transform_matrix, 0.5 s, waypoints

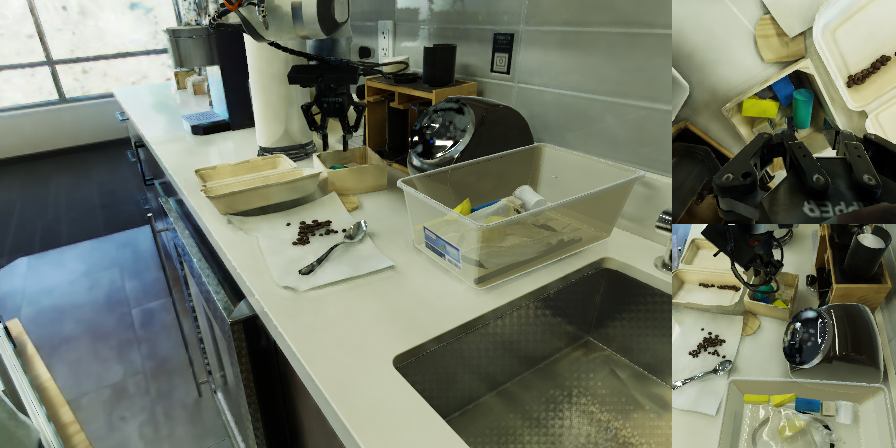R 730 232 93, -1 0 -100, -50 86 1, 41. Camera 79 -440 377, 61 65 -45, 70 -71 -6
matrix: -0.864 -0.503 -0.013 0.730 -0.503 0.864 0.004 0.232 0.009 0.010 -1.000 0.093; gripper: 0.041

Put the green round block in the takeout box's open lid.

matrix: -0.865 -0.501 -0.008 0.734 -0.501 0.865 0.006 0.232 0.004 0.009 -1.000 0.044
